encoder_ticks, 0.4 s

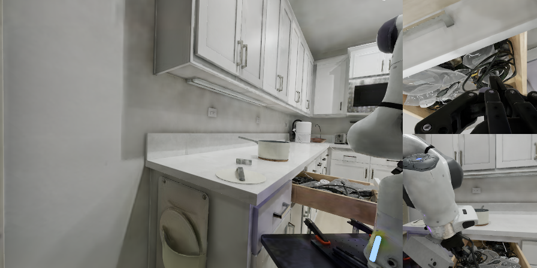R joints -51 0 -17 -135 35 119 -110, 273 -373 27, 41 34 -85, -37 91 19, 0. Camera -343 581 192, 99 -11 -4, -11 -99 4
1473,2044,1852,513,2452,3406,795,0

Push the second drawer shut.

1407,2281,1835,680,2544,3325,681,0
